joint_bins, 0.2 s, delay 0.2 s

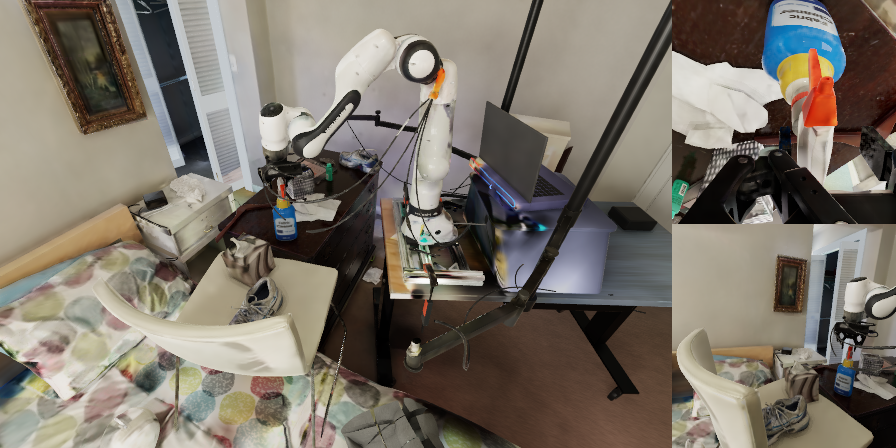R joints -8 5 12 -127 -27 133 96, 558 -15 248, 10 -30 -95, 95 30 0, 51. Camera 285 1052 902, 4 -79 -62, -100 -5 0

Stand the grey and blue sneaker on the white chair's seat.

128 127 128 128 129 127 127 155
